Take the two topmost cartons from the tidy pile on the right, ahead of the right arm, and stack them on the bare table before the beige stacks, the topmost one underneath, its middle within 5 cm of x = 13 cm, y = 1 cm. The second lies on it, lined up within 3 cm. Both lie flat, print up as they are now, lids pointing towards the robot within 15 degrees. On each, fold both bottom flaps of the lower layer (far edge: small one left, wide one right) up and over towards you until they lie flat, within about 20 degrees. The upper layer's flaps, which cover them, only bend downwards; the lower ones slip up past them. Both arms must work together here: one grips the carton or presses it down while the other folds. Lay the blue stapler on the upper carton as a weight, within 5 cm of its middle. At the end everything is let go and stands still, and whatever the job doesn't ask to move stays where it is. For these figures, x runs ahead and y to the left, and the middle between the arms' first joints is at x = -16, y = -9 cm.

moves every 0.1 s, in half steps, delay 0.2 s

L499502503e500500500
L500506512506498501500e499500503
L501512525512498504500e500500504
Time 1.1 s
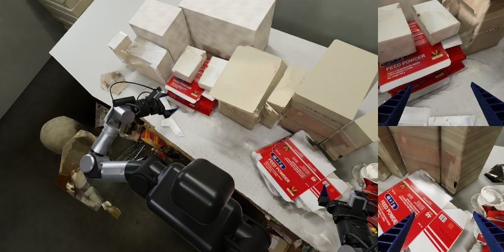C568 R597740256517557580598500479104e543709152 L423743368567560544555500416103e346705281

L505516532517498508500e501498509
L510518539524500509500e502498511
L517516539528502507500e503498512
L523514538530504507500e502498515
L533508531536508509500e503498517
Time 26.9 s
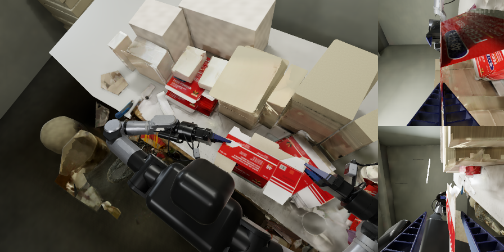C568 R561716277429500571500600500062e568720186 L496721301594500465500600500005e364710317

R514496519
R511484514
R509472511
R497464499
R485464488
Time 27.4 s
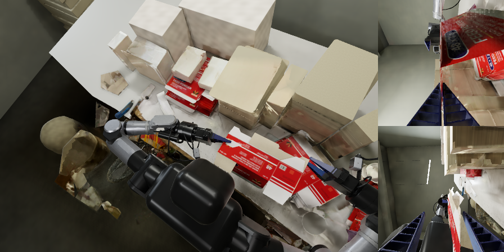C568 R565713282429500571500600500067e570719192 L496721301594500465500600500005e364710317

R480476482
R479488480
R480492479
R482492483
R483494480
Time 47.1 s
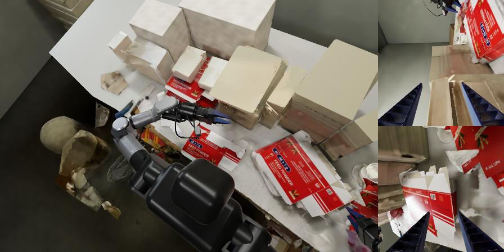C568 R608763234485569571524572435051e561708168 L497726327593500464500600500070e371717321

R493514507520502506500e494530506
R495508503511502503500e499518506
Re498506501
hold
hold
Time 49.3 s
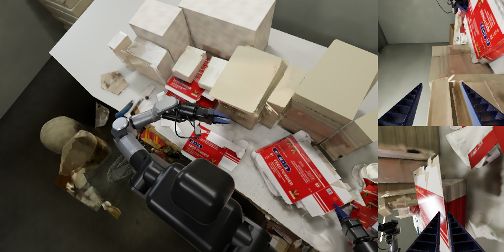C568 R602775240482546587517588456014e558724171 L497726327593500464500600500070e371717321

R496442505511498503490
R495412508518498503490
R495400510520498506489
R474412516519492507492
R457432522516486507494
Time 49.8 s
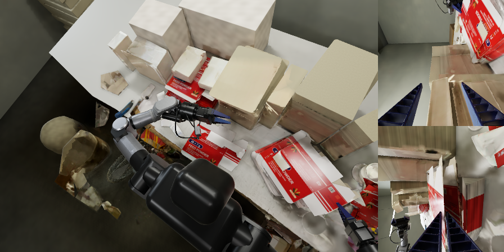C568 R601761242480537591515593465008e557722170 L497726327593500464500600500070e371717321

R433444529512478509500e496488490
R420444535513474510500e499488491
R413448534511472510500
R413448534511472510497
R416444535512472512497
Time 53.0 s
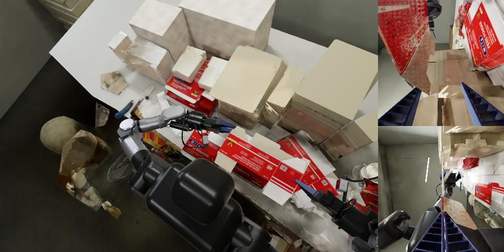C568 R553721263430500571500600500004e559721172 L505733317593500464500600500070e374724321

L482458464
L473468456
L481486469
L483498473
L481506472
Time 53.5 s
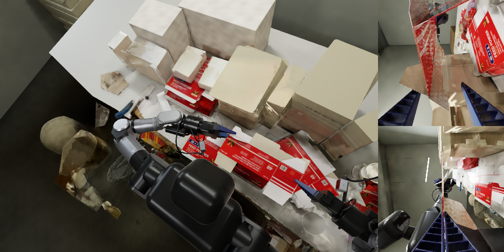C568 R553721263430500571500600500004e559721172 L502725308593500464500600500070e370719319

L479506470
L485504479
L491496489500502500483
L497490495500502500483
L499486498500500500472
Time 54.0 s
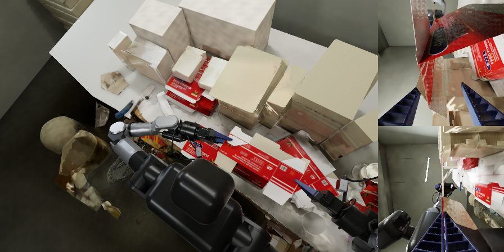C568 R553721263430500571500600500004e559721172 L498726302593500463500600500067e366718316

L499484498500500500481
L499486498500500500472
L499488498500500500481
L498486497500500500472
L496486498500500500481
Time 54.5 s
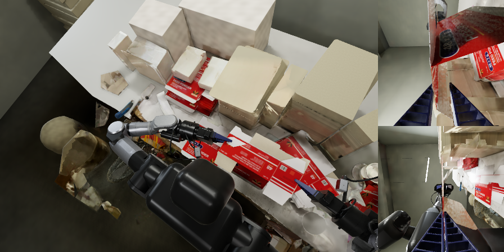C568 R553721263430500571500600500004e559721172 L497723302593499463501600500024e365716316

L497492499500500500493
hold
hold
hold
hold
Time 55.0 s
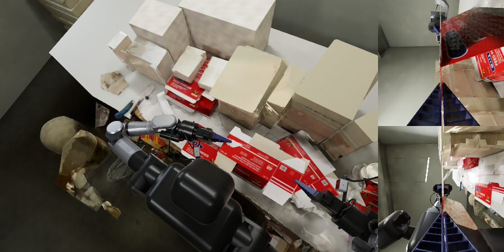C568 R552721263430500571501600500004e559721172 L497721301593499463501600500005e365715316

hold
R500500500500500500519
R500500500500500500519
R502500499500500500515
hold
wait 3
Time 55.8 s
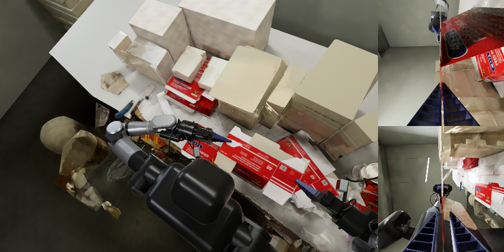C568 R553721263430500571500600500022e560721172 L497721301593499463501600500005e365714316

R505496511500500500519
R511492522500502500519
R513490525500502500511
R509494518
R510494520498500501513
R514494522498500501513
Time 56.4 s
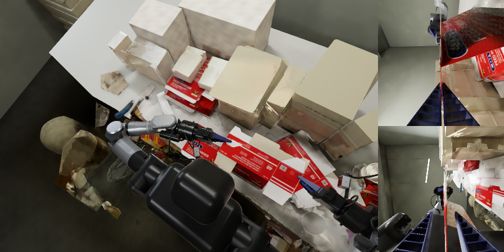C568 R554719267430500572501600500041e561720175 L497721301593499463501600500005e365714316

R517492525500502500508
R515494521
R515496521500500500508
R518496522500500500508e513506529
R518496522498500501505
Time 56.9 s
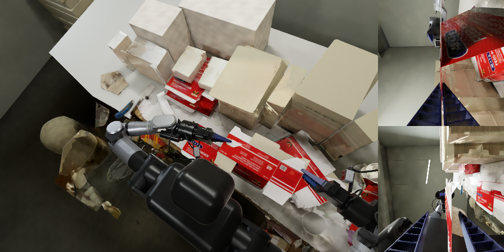C568 R558717272431500572500600501055e565720180 L497721301593499463501600500005e365714316

R516496518
R517496520500500500508
R518494522500500500508
R518492522
R515496517
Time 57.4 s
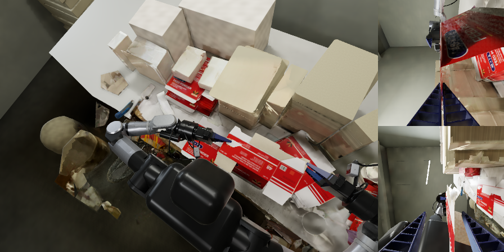C568 R562716277430500572501600500066e568720186 L497721301593499463501600500005e365714316

R510484513
R506470510
R494464499
R483466487
R479478480
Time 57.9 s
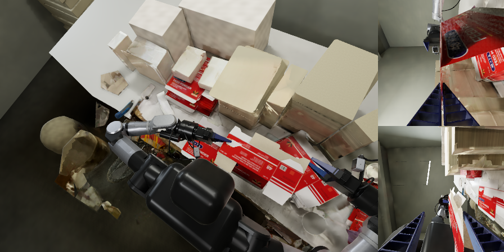C568 R565711281430500572500600500068e570718190 L497721301593499463501600500005e365714316

R480486479
R480492479
R482492483
R481496481
R482498478
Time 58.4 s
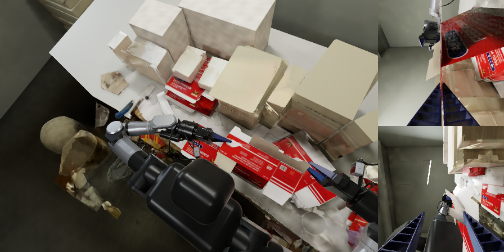C568 R560706276431500572500600500069e568716184 L497721301593499463501600500005e365714316

R481500477
R485498479e485518483
R485502479e484524486
R484506477
R483510475
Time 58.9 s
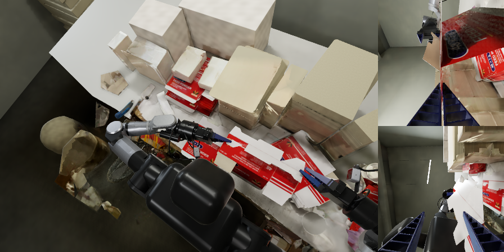C568 R556705271431500572500600500069e565717178 L497721301593499463501600500005e365714316

R485510479
R491506477
R497502476
R499500475
R499498479
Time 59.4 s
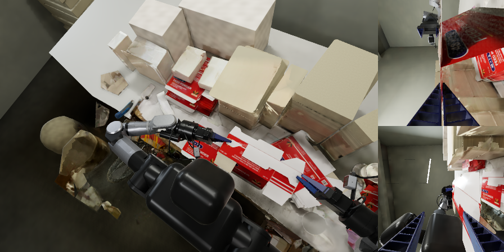C568 R554707265430500572501600500069e561719174 L497721301593499463501600500005e365714316

R521478469
R544458457
R535468474
R513490494
hold
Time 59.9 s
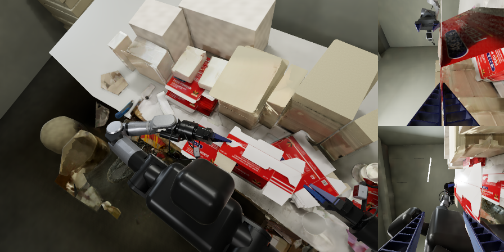C568 R558702257430500572501600500069e561716172 L497721301593499463501600500005e364714316

hold
L479518508502500503496
L456536516504500507496
L445544522504498507496
L463528516
L463530516500500504496
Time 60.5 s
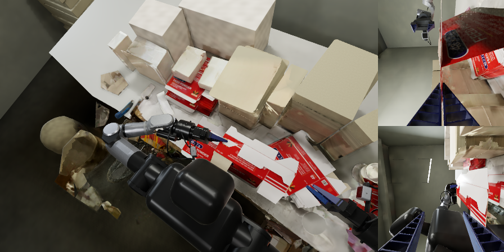C568 R559701257430500572501600500069e562716173 L491725303593503463498600502005e361712312

L451536516503500505496
L444544523504498507496
L463528513
L464530515503500505496
L451536516504502507496
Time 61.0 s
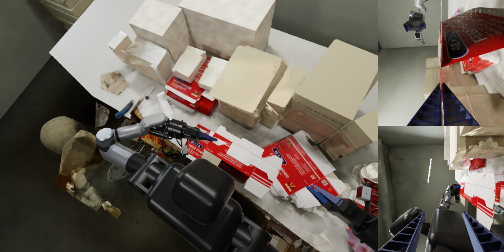C568 R559701257430500572500600500069e562716173 L480734307593507463494600504005e355709305

L444546523504500507496
L464530515
L464530515503498505496
L451536516504500507496
L443544521504500507496
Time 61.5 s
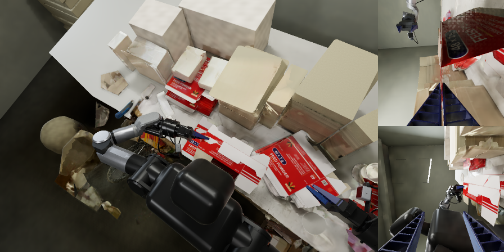C568 R559701257430500572500600500069e562716173 L469742311592512463490599507005e353706302

L462530514
L465530519503500505496
L456536524503500505496
L452542529503498505496
L465536543
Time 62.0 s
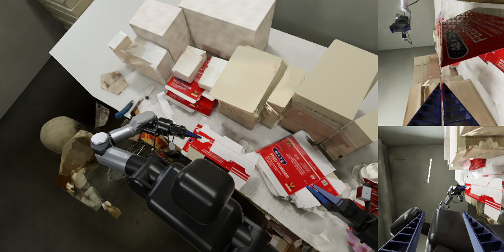C568 R559701257430500572500600500069e562716173 L458751316592517464485598510005e352706300

L476530557
L484524554
L492530552
L498536558
L499532552
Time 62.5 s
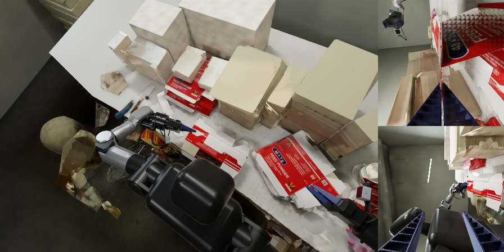C568 R559701257430500572500600500069e562716173 L450759328592519465483598511005e355712303

L505542542
L508558535
L506544522
L504542510503500505508
L501554502502502508500
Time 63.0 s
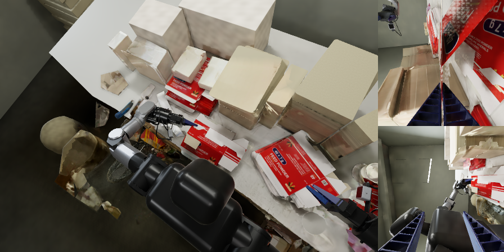C568 R559701257430500572500600500069e562716173 L451770339592519465483598510005e362723309

L502554499505500520514
L501542502510500531509
L498534497511500538515e483434515
L499536494510500539509e487434517
L489530493507502531512
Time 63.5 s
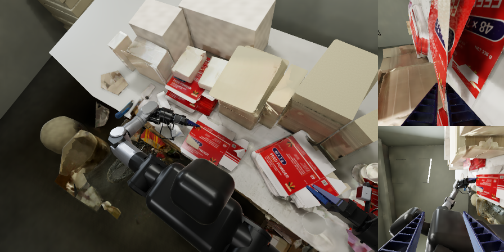C568 R559701257430500572500600500069e562716173 L451781341587537468466593516017e363722311

L481520500505502520507
L466504509502502511506
L459488513
L461448517503500501516
L468414513503498501515
